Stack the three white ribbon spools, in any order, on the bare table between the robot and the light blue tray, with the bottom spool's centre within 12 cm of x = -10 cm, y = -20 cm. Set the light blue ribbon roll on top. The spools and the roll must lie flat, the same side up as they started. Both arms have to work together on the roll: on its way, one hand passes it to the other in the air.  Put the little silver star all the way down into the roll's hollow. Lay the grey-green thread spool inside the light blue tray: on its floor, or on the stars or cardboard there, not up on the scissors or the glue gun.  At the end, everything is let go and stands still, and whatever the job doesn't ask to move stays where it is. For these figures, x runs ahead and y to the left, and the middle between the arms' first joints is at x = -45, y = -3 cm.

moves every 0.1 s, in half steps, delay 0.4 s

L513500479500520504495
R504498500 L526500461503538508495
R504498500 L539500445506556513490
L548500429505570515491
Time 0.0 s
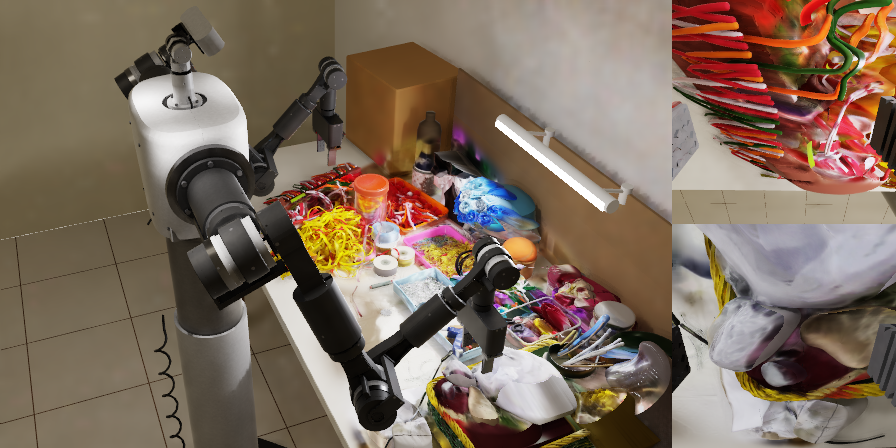C534 R579797559504600501533499406081e519779526 L496785760497600501538502407080e446774730

L552498424507574516488
L551498426507574516490
L552498428507572516488
L552500430507572516490
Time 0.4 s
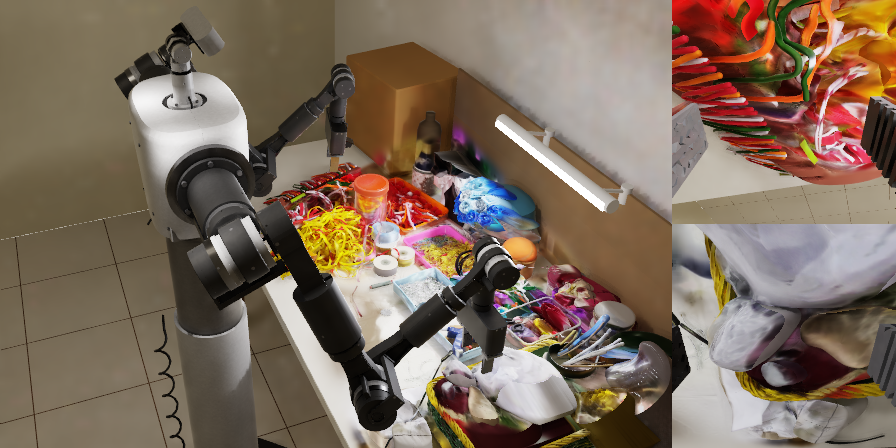C534 R579797559504600501533499406081e519779526 L500786753492600504512505401071e448773730

L551502436506574517488e540458514
L551504443507574516490e540454518
L554508451510566513491
L555514449511560511493
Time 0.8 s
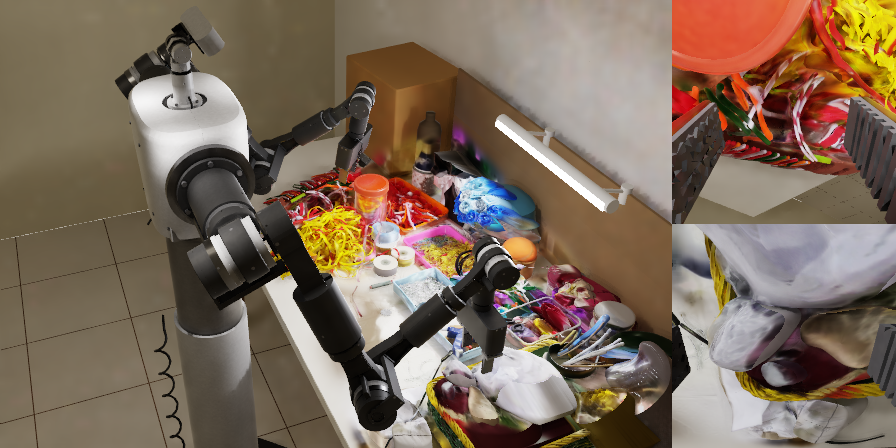C534 R579797559504600501533499406081e519779526 L512787734484597516449506414054e456767730

L571530447513564505500
L585544448514566501500
L578548460516566502500
L572550471518568503500
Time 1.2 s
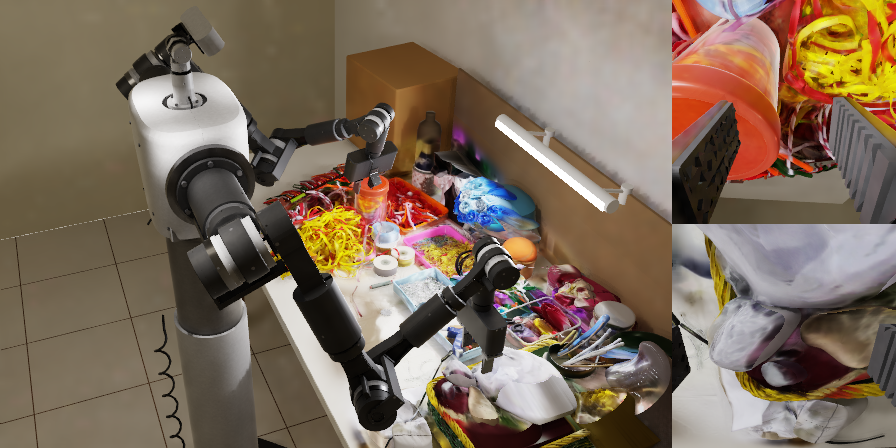C534 R579797559504600501533499406081e519779526 L524790721485595529412501453041e464759731

L546546493512538503500e500510472
L522540509504506500500e489524468
L509526499
L503504499
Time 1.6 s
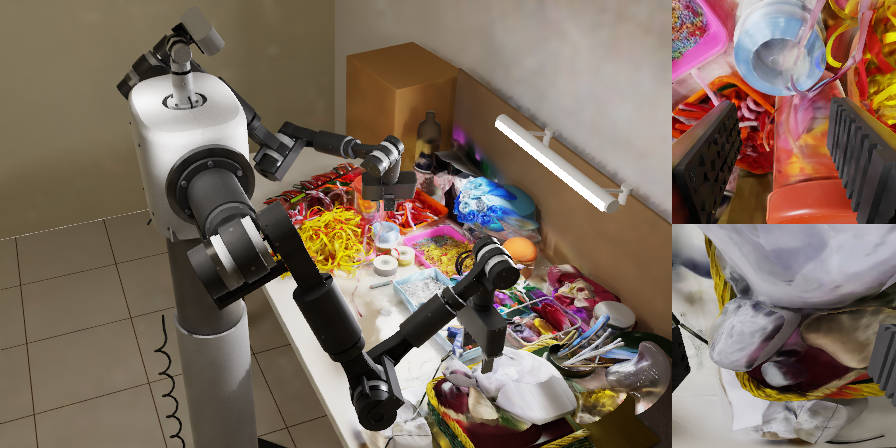C534 R579797559504600501533499406081e519779526 L541801711502591542400500503039e469754727

hold
L502496501
L502496501
L503496503
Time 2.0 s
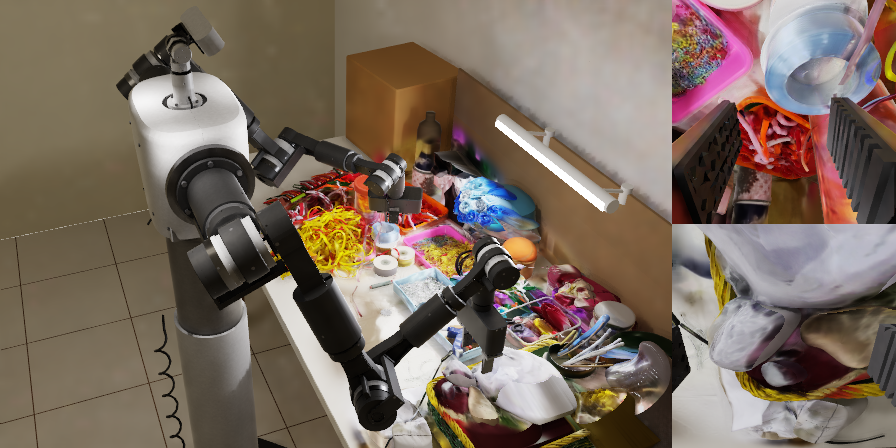C534 R579797559504600501533499406081e519779526 L545808711505589545401500513039e469755723

L501498503
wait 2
L503520503
L503540508
L501544513
L501544513e483526483
L500540515e482528480
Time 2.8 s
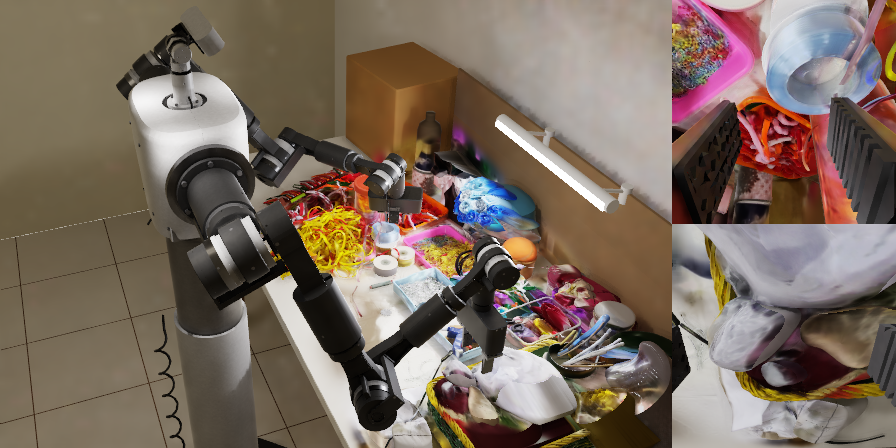C534 R579797559504600501533499406081e519779526 L546808711506589545401500513039e469756723

L495540513
L499532513
L500530515
L498518510499500502470
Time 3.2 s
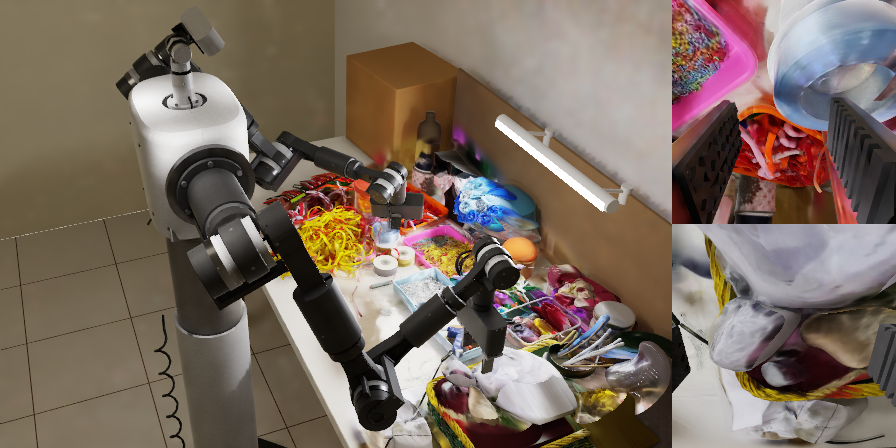C534 R579797559504600501533499406081e519779526 L547816714507589545401501513039e467758722

L499504504499500502470e494510489
L502500501500500500487e494510487
L496504499500500500492
L499502497500500500492
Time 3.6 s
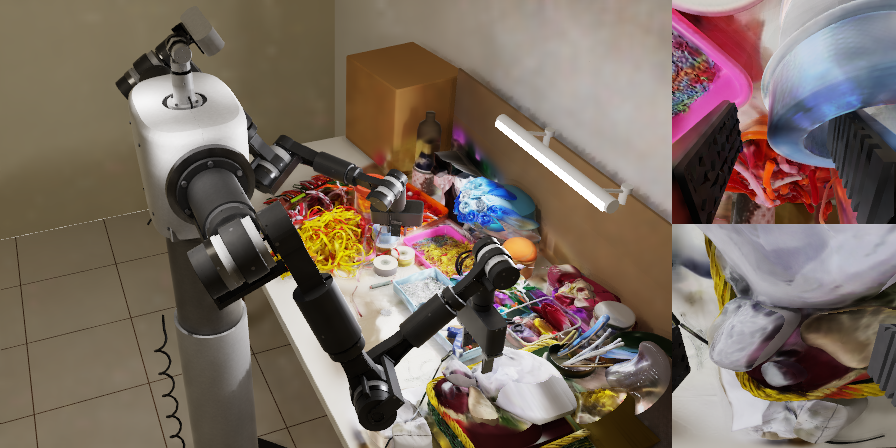C534 R579797559504600501533499406081e519779526 L548822715507589544401501514031e466760721

L497502501500500500492
hold
hold
hold
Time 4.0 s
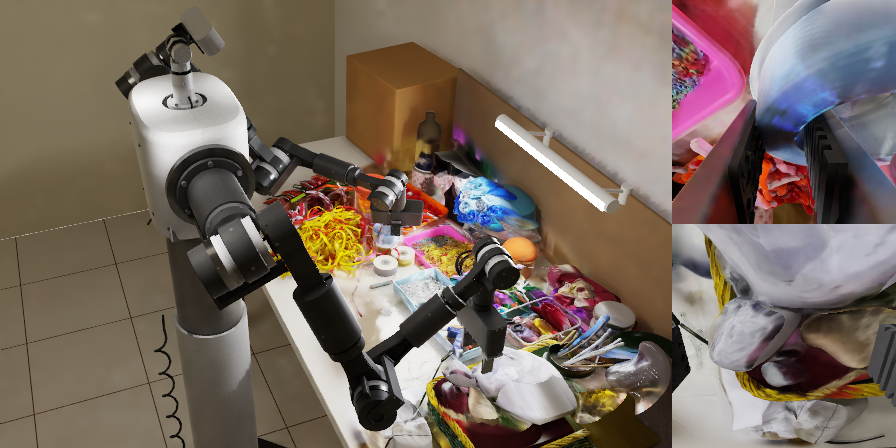C534 R579797559504600501533499406081e519779526 L548822717506589545401500513018e465761720

hold
R491498522499504504494 L501476498
R482498545499508508494 L500450496
R468496580499510514486 L494448467500518500490
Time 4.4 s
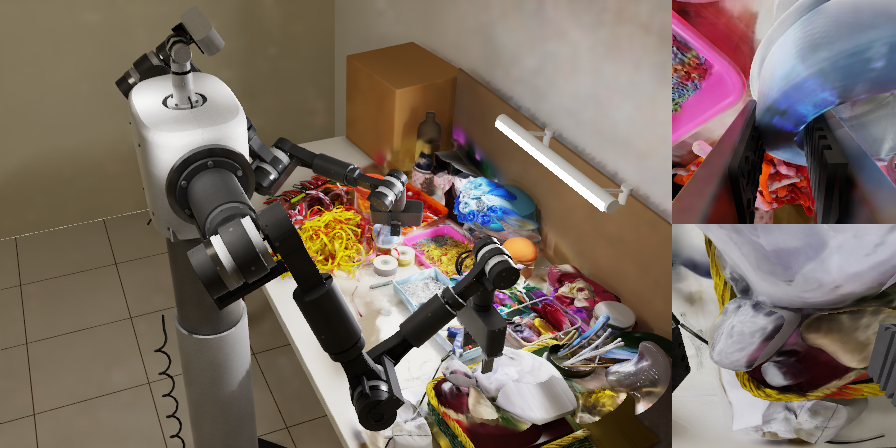C534 R579797559504600501533499406081e519779527 L547822716506589544401500514018e465761720

R458494604497514518488 L489454442498538499490
R456490620498514521483 L479464418498554499490
R452490625497516523485 L471474405501566498490e461542495
R451488629497516523482 L468480397501568498490e458546486
R449488628498514521485 L465486389497566501490
